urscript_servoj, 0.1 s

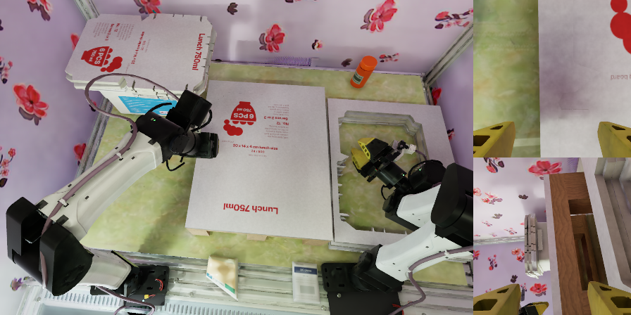R joints -32 104 18 76 -68 84, 335 -326 114, 80 60 -6, -7 -1 -100, 46. L joints -32 92 76 -50 -6 -25, 329 114 149, 38 -13 -91, -12 -99 9, 57. Camera -6 10 803, 41 1 -91, -1 -100 -2
servoj([-0.5511, 1.8101, 0.3149, 1.3348, -1.1931, 1.4595]) # right
rq_move(129) # right
servoj([-0.5618, 1.6100, 1.3311, -0.8777, -0.0969, -0.4368]) # left
rq_move(98) # left

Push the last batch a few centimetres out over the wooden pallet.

rq_move(130) # right
servoj([-0.5547, 1.5993, 1.3361, -0.8082, -0.0881, -0.3936]) # left
rq_move(97) # left
